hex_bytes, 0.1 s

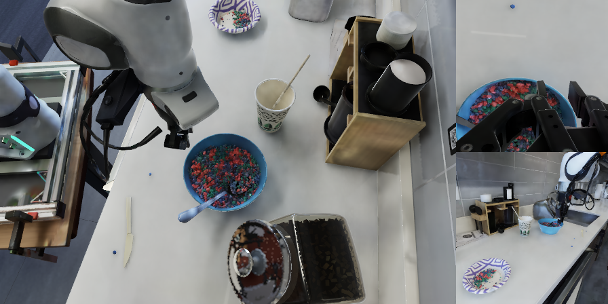R -94 541 305, 0 100 2, 15 -2 99, 31. Camera 651, -1 90 45, 100 1 0

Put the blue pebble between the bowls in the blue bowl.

8A78558007FD8047F6A8E
